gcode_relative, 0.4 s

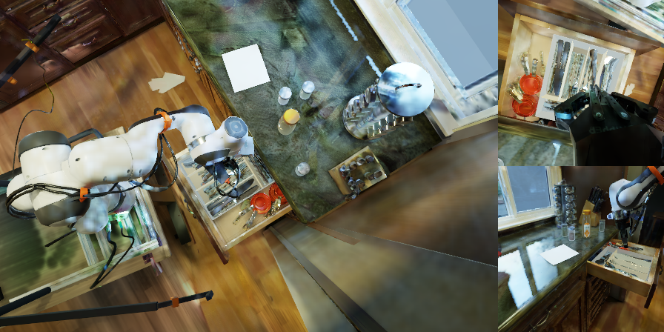R 446 -42 12, -27 -10 -96, -42 91 3, 7. Camera 498 -214 1247, 4 10 -99, 93 -37 0

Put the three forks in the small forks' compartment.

G91 G1 X-16.6 Y2.9 Z-41.6 A0.0 B0.1 C-6.9 S0.0
